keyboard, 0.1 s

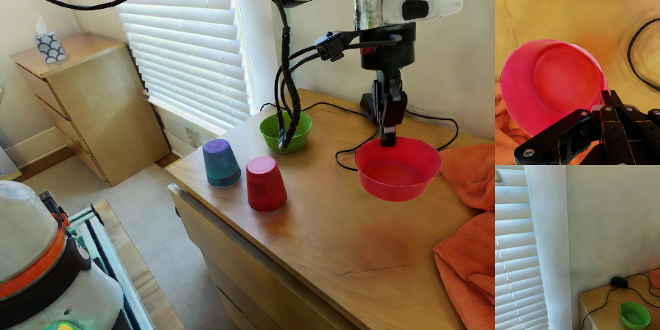R 177 322 440, 0 96 -28, 13 28 95, 3. Camera 434, -10 61 79, 99 17 0

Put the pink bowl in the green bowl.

> f1 x3
